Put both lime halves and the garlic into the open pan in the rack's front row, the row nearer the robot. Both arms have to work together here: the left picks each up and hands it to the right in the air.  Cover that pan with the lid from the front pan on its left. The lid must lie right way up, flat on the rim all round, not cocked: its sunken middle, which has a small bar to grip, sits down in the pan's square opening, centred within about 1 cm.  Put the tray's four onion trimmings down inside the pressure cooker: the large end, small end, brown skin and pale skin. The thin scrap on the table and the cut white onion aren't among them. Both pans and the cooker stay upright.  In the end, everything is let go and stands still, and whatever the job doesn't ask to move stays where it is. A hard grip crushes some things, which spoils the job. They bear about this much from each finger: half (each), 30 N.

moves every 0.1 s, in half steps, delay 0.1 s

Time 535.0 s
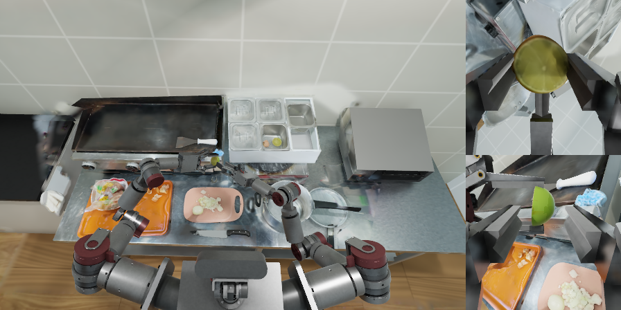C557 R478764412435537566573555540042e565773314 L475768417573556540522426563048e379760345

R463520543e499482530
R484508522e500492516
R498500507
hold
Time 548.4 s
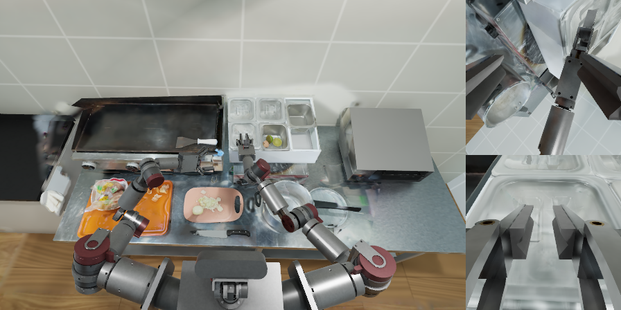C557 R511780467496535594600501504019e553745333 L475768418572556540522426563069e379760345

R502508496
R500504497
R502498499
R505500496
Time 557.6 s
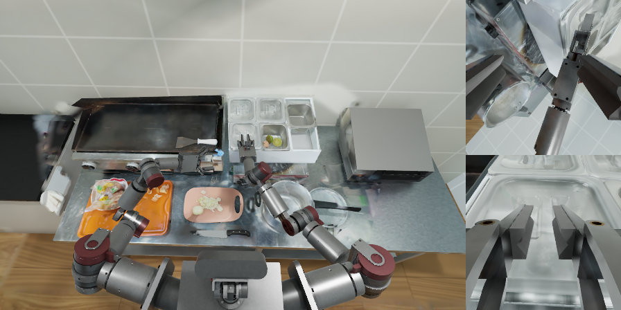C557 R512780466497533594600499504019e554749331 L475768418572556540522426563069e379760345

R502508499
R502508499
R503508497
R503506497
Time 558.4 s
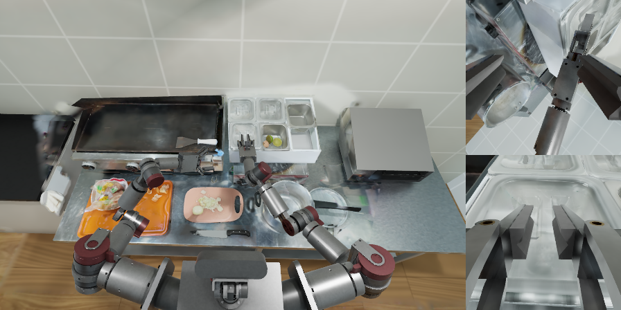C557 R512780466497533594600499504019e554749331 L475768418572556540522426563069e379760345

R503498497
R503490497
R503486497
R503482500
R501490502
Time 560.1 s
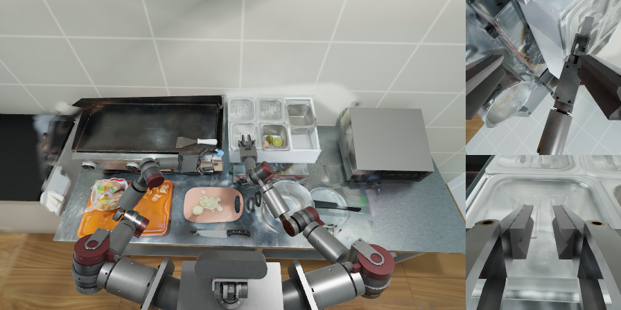C557 R513780465497535594600499503019e555751331 L475768418572556540522426563069e379760345

hold
hold
R504500502
R507500502
R507502502
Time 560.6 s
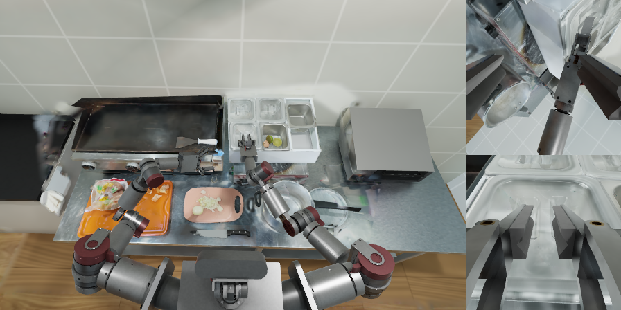C557 R514779465497535594600500503019e555751331 L475768418572556540522426563069e379760345

R503506500
R500506500
R500504500
R501504502
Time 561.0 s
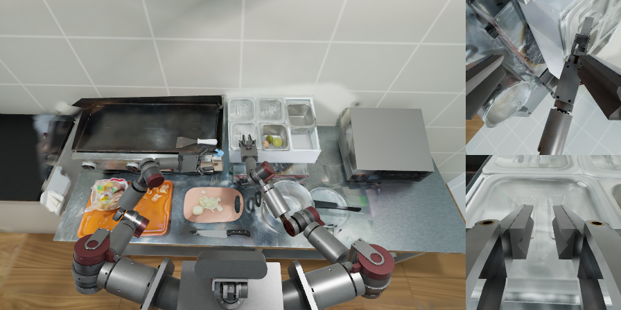C557 R514780465497535594600500503019e556751331 L475768418572556540522426563069e379760345

R501506502
R500506500
R500504500
R500504500
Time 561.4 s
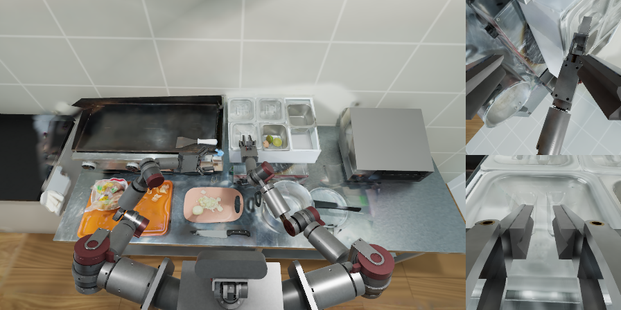C557 R515781465497535594600500503019e556751331 L475768418572556540522426563069e379760345

R500506500
R500506500
R500504500e509502508
R500504500e509502508
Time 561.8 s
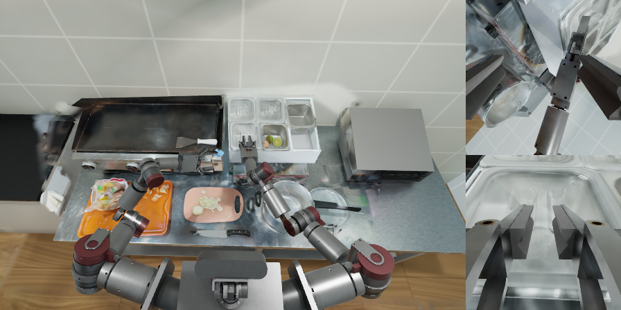C557 R514782465497535594600500503019e556751331 L475768418572556540522426563069e379760345

hold
hold
hold
hold
R500500500500500500481
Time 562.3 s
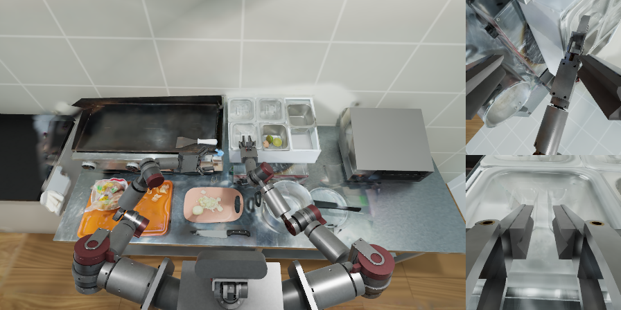C557 R514783466497535594600500503019e557752332 L475768418572556540522426563069e379760345

R500500500500500500481
R500500500500500500491
R500500500500500500491
R498454494500500500492
R495408488
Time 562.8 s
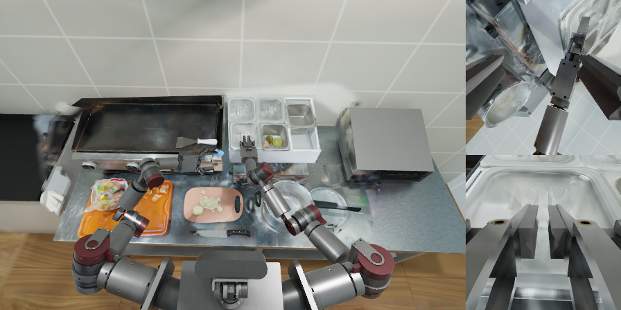C557 R516780466498535594600498503009e557752332 L475768418572556540522426563069e379760345

R495436491
R493482495
hold
hold
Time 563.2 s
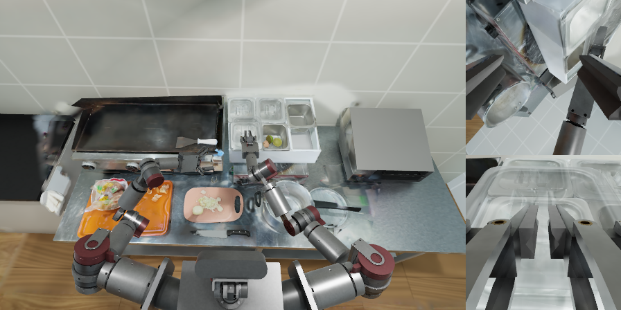C557 R515771465498534594600499503009e556751331 L475768418572556540522426563069e379760345

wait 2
R513504502498502501492e506506500
R550510509497504503492e524522503
R595514515497506505491e548542503
R630520511497508505492e567558500
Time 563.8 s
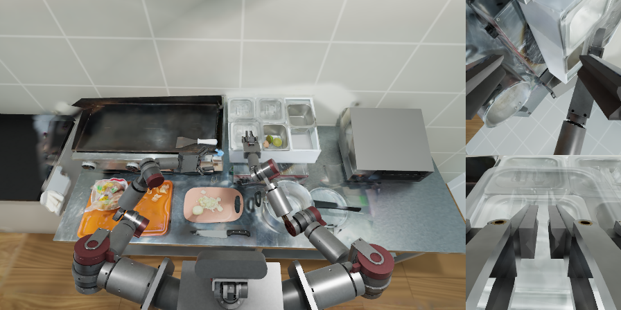C557 R523772466498536593600502501009e561755331 L475768418572556540522426563069e379760345

R640518502498506504491e580564494
R631510491500502500492e586562489
R609504482502498496492e582554484
R579498478503496495492e566542482
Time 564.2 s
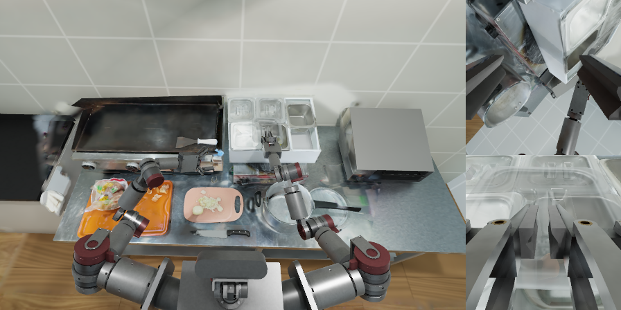C557 R547772464499536593600502501009e575766330 L475768418572556540522426563069e379760345

R548500485e543526486
R520502493e519510494
R506502498
hold
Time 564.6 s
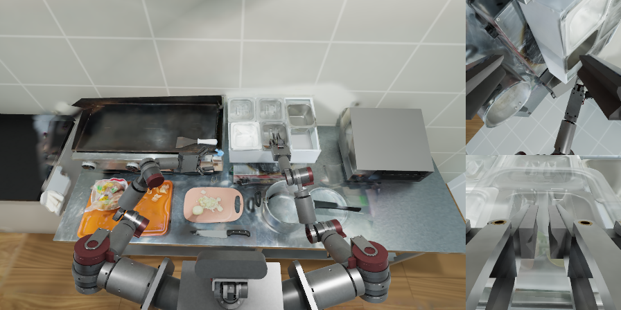C557 R553773462498535594600501501009e581770328 L475768418572556540522426563069e379760345

hold
hold
R500506500
R503514500500498500492
R503514500
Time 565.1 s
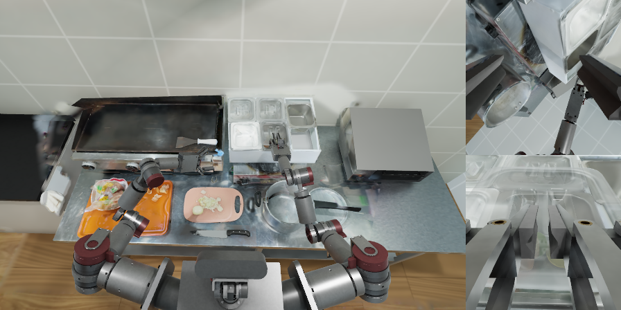C557 R553774462498535594600501502009e582771328 L475768418572556540522426563069e379760345

R503514500
R502514499
R502514499
R502512499
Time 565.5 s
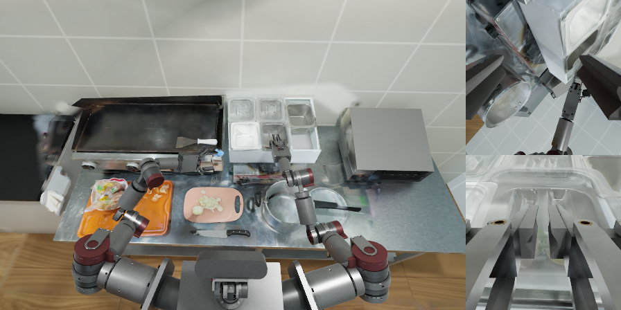C557 R553776462497535594600500503009e583772327 L475768418572556540522426563069e379760345

R501510502
R500508500
R500508500
R500508500
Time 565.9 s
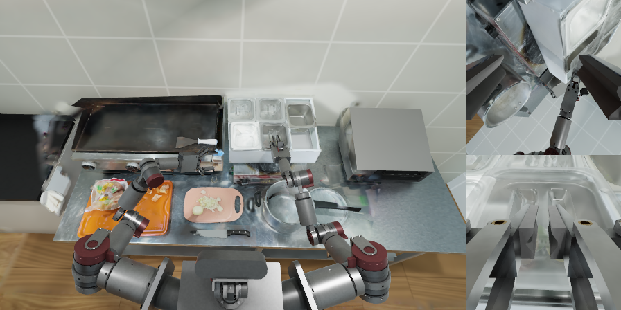C557 R553778462497535594600501503009e583772326 L475768418572556540522426563069e379760345

R500506500
R500506500
R500506500
R500504500
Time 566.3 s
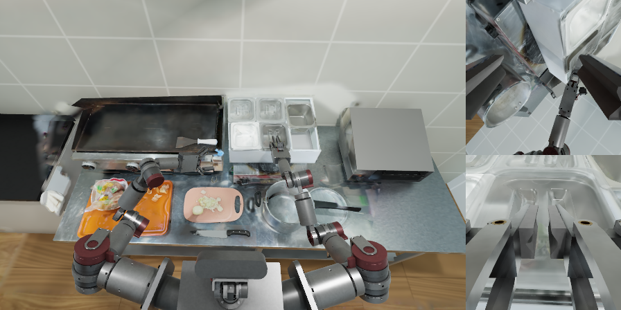C557 R553779462497535594600501503009e583772326 L475768418572556540522426563069e379760345

R500504500
R500506500
R500506500
R500504500
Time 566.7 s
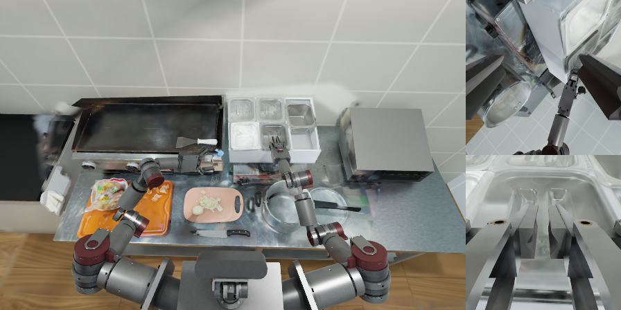C557 R553780462497535594600501503009e583773326 L475768418572556540522426563069e379760345

R502504499
R502504499
R500506500
R500506500
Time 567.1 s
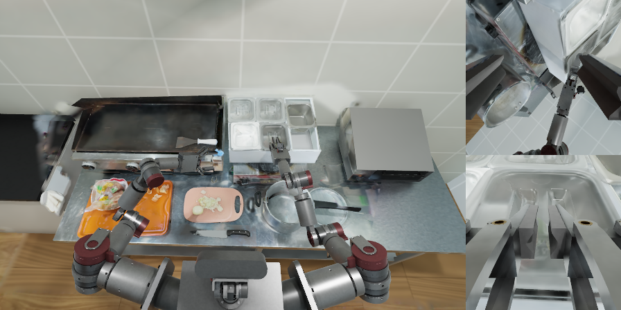C557 R554781462497535594600501503009e583773325 L475768418572556540522426563069e379760345

R500504500
hold
hold
hold
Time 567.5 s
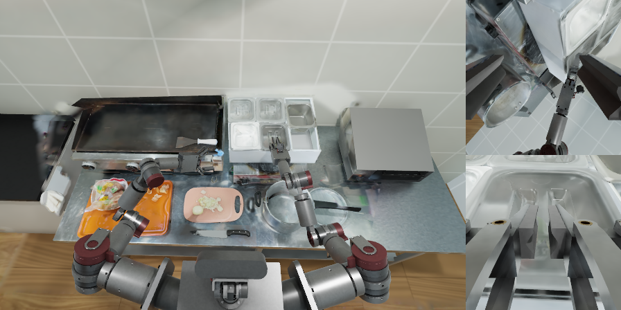C557 R554782462497535594600501503009e583773325 L475768418572556540522426563069e379760345

hold
R500504503
R498510504
R498506501500498500514
R500500500500498500510
R503500500500500500507
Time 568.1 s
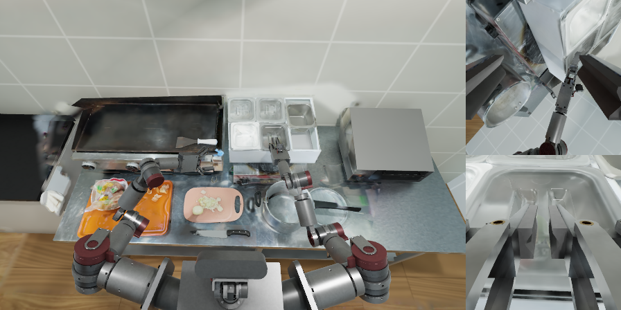C557 R554783463497535593600501503018e584773325 L475768418572556540522426563069e379760345

hold
R499486498
R499474496
R501456489
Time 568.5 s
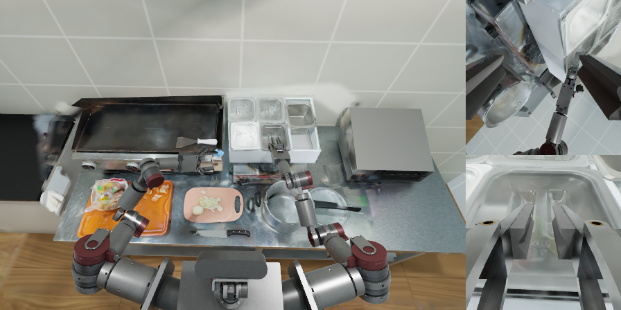C557 R554781462497535594600500503018e584773325 L475768418572556540522426563069e379760345

R501444480
R502428469501500502540
R504416459500500500540
R502448475500500500540
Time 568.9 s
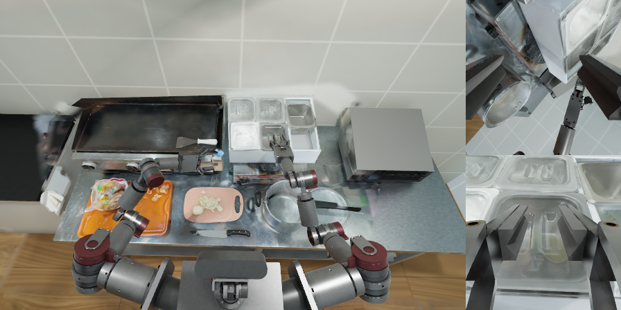C557 R556767456498535594600500503049e583772326 L475768418572556540522426563069e379760345

R499484493501500502532
R500502500500500500520
R500502500500500500509
hold
